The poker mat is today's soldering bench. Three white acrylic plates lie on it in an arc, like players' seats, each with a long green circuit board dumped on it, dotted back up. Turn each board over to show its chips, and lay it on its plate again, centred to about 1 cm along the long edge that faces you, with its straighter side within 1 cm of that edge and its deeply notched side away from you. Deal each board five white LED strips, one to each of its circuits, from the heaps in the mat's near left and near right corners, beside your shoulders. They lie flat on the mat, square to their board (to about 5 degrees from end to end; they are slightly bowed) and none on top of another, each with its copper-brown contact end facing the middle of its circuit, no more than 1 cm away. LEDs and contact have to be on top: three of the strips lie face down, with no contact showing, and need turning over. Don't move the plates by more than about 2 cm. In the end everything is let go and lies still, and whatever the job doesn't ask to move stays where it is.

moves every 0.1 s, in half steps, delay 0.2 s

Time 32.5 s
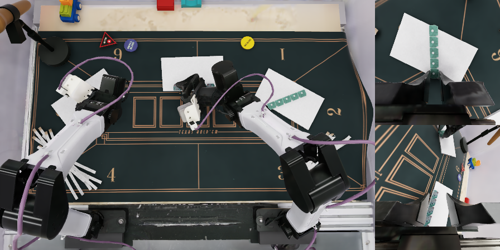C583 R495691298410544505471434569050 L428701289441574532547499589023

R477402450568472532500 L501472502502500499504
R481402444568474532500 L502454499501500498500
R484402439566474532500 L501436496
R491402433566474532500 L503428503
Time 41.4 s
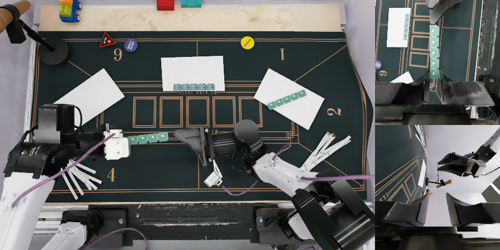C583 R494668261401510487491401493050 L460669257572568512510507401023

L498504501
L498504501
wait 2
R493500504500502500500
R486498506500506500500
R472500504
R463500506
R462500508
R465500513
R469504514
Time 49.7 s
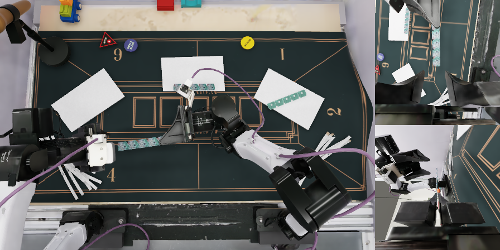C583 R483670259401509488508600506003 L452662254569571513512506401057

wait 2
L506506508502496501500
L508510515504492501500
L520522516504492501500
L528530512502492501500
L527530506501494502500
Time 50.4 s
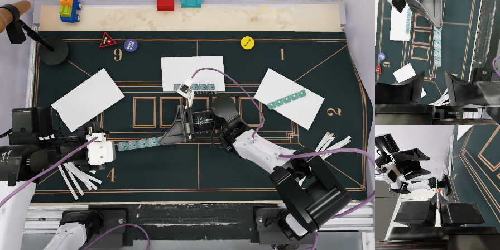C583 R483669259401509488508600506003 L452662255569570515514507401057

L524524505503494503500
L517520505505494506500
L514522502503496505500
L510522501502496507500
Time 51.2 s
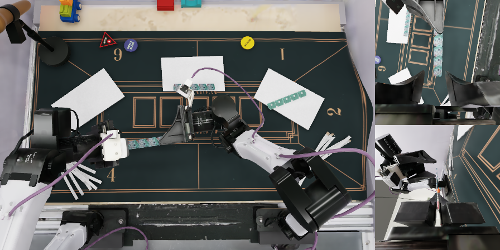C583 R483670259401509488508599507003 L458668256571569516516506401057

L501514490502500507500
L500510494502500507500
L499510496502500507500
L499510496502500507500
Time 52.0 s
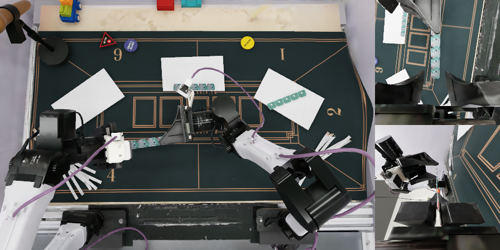C583 R483670259401509488508599507003 L460670254570570514515505401057

L498502501499500502488
L500502500500500500488
L500500500500500500488
L501500498500500500488
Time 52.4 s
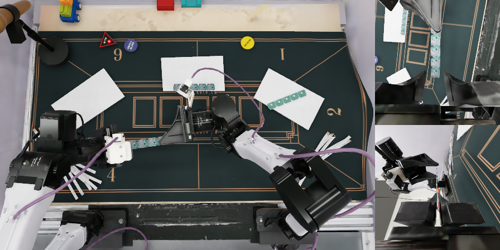C583 R483670259401509488508599506003 L459670255568571515515506401046

L501500498500500500488
L501500498500500500488
L500500500500500500488
L500500500500500500488
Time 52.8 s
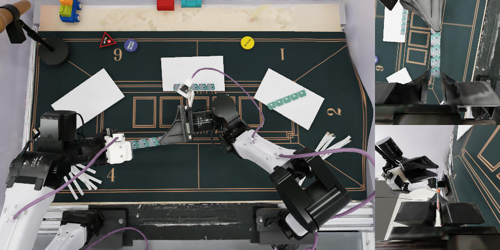C583 R483670259401509488508599506003 L459670254568571515516506401029

L500498500500500500488
L500498500500500500488
L500498500500500500494
L500498500500500500494
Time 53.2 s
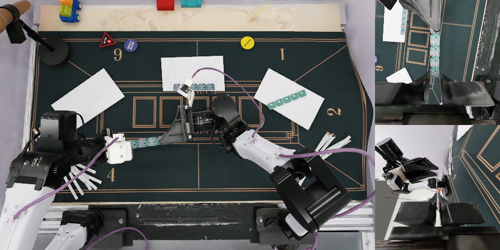C583 R483670259401509489508599506003 L459670254568571515516506401023

L500498500500500500494
L500498500500500500504
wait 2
R501500498500498500533
R501500498500498500533
R501500498500498500525
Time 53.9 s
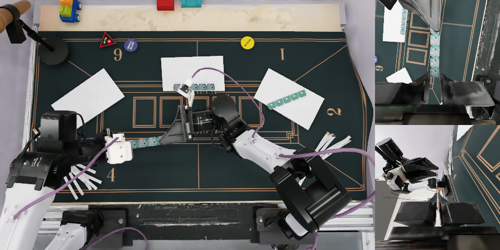C583 R483670259401509488508599506007 L459670254568571515515506401023

hold
hold
hold
hold
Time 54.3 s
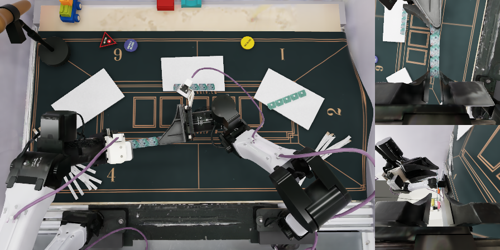C583 R483670259401509488508599506036 L459670254568571515515506401023

R507500498
R516500496502498501500
R534500499
R549500502501498498500
R557504512495506494500 L492502514502498501500
R558506515490512491500 L481506528504494501500
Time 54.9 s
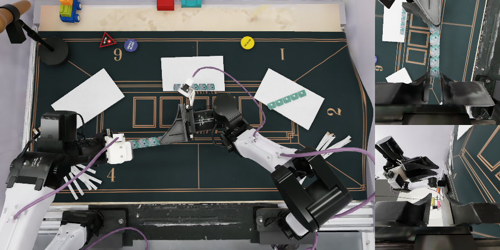C583 R485670260401508487508599507036 L459670254568572515515506401023

R543506523489520488500 L461516547503486503500
R528508531486526485500 L445526565501480504500
R518510532486526485500 L439528572503480505500
R513514535486530483507 L434528575505480504500
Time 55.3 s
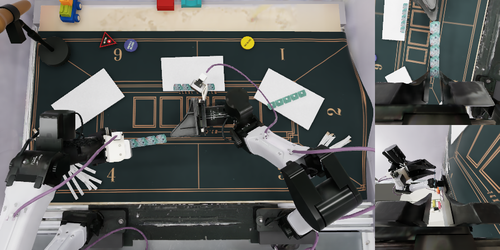C583 R492671264401511492511599503036 L458671255568572516517505402023

R511514541487532482507 L431528572505480504500
R511510547487534482505 L423530571505480504500
R512508551489534482500 L420534568503480505500
R513504554489534482500 L417538563503480505500
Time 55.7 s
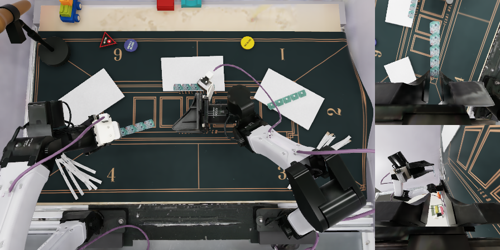C583 R494675270402520503520598493042 L448677264564573522531501405023

R513500556490534483500 L414538558503480505500
R515500554490534483500 L412540551505480506500
R518500553490534483500 L409542548505480506500
R520500552490534483500 L410542544503480505500
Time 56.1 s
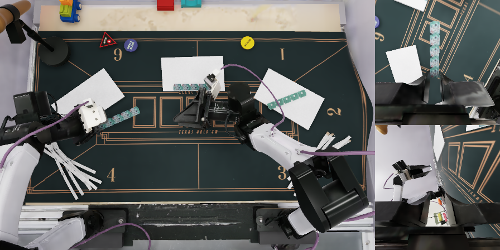C583 R495679276406530515528595484042 L436682271560575527543499410023

R526502553489536480500 L409546542503480505500
R530504555490538478500 L410550538503482505500
R529500550491534481500 L422546531505484506500
R535504550492536479500 L439548524503490503500
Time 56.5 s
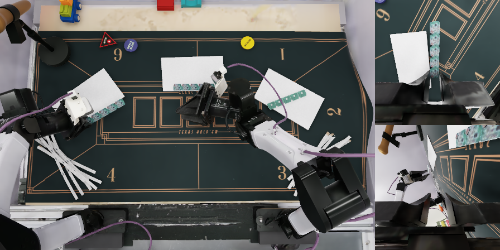C583 R498683282412541525534590474042 L424689275556576533553497416023

R541508552488540476500 L453552519505492504500
R551512554488544471500 L468548511501496502500
R559512555488546469500 L480542503500498500500
R566512551489546468500 L488532497
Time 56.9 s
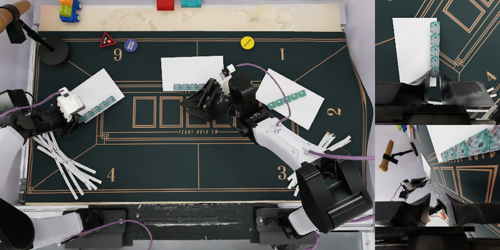C583 R502687288422552535541584464042 L417696278553577536559497419023

R570514546489546466500 L492526493
R576514541488544463500 L492522491
R579514536488544463500 L493522490
R585512531488544461500 L493522490
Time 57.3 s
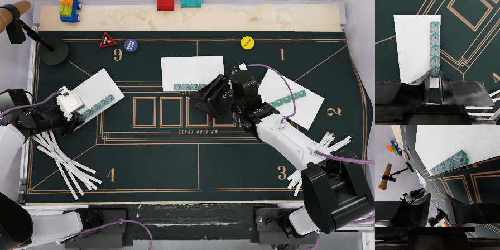C583 R510692295439566543546574451042 L416697279553577537560497420023

R590512526489544459500 L493522490
R594508519491542460500 L495520490
R597504516491542458500 L500514492
R603500511492540456500 L501506496
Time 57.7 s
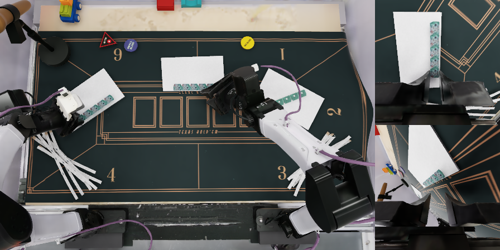C583 R521697298460579546550561439042 L415699278553577537560497420023

R606498508493540454500
R608492502493538454500
R612492495491538452500
R615486490492538450500
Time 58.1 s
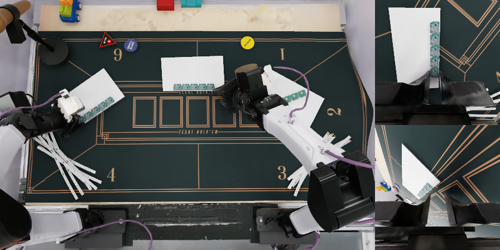C583 R533700300483587546551548429042 L415700278553577536559497420023

R617480486492536448500
R620476481492534448500
R621472477493532446500
R625466472493532444500
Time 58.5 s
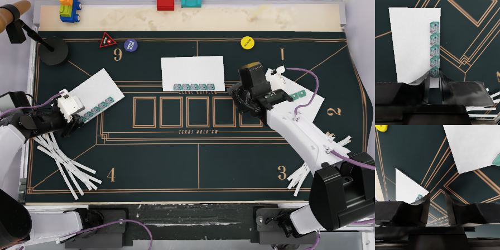C583 R544701299504591542551534421042 L414700278553577536559497420023

R622458469493530444500
R595460476498524456500
R588456476498520458500
R581456478499518460500
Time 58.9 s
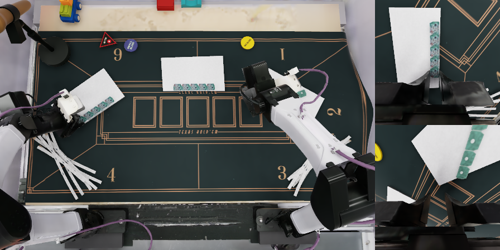C583 R559699296531589534548517414042 L414700278553577536559497420023

R579454479501518461500
R568456482501516467500
R561458483503514470500
R554458485503512474500
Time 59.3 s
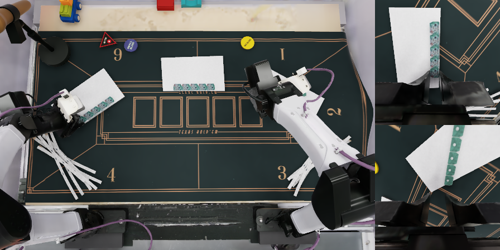C583 R567697294543585530546508411042 L414700278553577536559497420023

R551458488503512474500
R549458489505512476500
R546458491505512476500
R547462489505512476500
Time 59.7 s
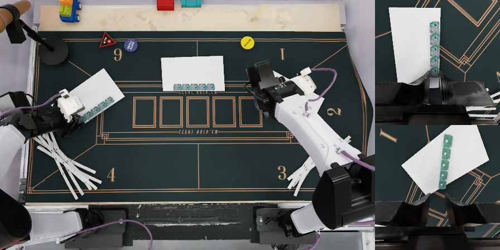C583 R572695292551582527544502410042 L414700278553577536559497420023

R541464489506510479500
R538466492508510481500
R535466496507510483500
R532468497508508486500
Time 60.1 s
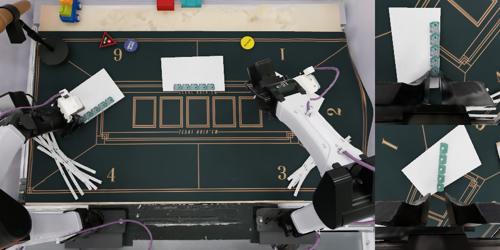C583 R574694292555579526543500410042 L414700278553577536559497420023

R528468498508508488500
R526470495508508488500
R524470495506508487500
R524470495506506487500
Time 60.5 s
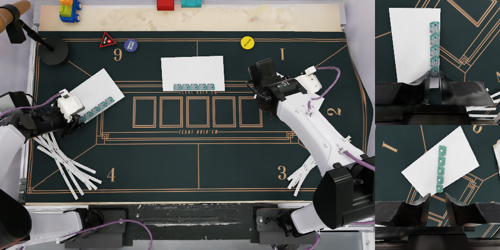C583 R575693292556579526542500409042 L415700278553577536559497420023

R524470495508506488500
R522474496507506490500
R518482495505506491500
R512494493502504494500
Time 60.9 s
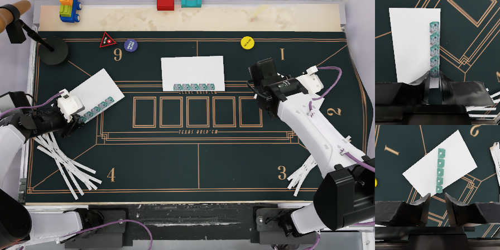C583 R576691293558577526541501409042 L415700278553577536559497420023

R506506493
R501508496
R501508496
R499510496
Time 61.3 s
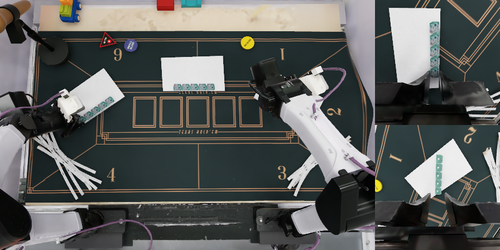C583 R578688292561574527539502408042 L415700278553577536559497420023

R499508496
R499508496
R499508496
R499508496
R499506498
R498504499
hold
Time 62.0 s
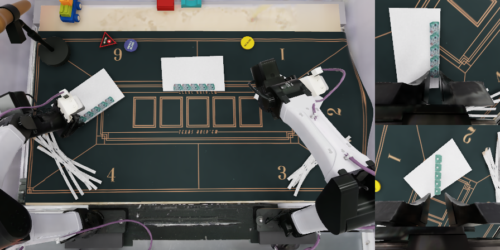C583 R579689292562574526539501408042 L415700278553577536559497420023

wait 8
R498506506 L500500500500500500520
R497512510504500501500 L500500500500500500520
R497524512506500502500 L500500500500500500516
R499536510506502502500
